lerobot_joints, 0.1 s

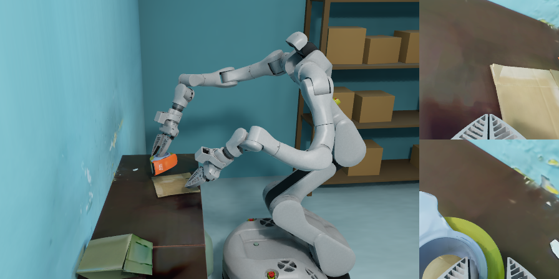R joints 12 -38 -62 -87 76 -65 -10, 661 -69 102, 43 32 -85, 61 -79 1, 36. L joints 57 24 -17 -122 -86 74 38, 522 227 77, 64 -30 -71, -1 -92 38, 0. Camera 594 1784 854, -10 -93 -34, -99 10 0
{"right_j1.pos": 11.9, "right_j2.pos": -37.8, "right_j3.pos": -61.8, "right_j4.pos": -86.9, "right_j5.pos": 75.6, "right_j6.pos": -65.3, "right_j7.pos": -10.4, "right_grip.pos": 30, "left_j1.pos": 57.1, "left_j2.pos": 24.2, "left_j3.pos": -17.2, "left_j4.pos": -122.3, "left_j5.pos": -86.4, "left_j6.pos": 74.5, "left_j7.pos": 37.8, "left_grip.pos": 0}

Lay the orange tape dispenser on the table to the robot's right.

{"right_j1.pos": 13.7, "right_j2.pos": -40.5, "right_j3.pos": -62.9, "right_j4.pos": -85.6, "right_j5.pos": 72.6, "right_j6.pos": -64.8, "right_j7.pos": -5.2, "right_grip.pos": 0, "left_j1.pos": 57.1, "left_j2.pos": 24.2, "left_j3.pos": -17.2, "left_j4.pos": -122.3, "left_j5.pos": -86.4, "left_j6.pos": 74.5, "left_j7.pos": 37.8, "left_grip.pos": 0}
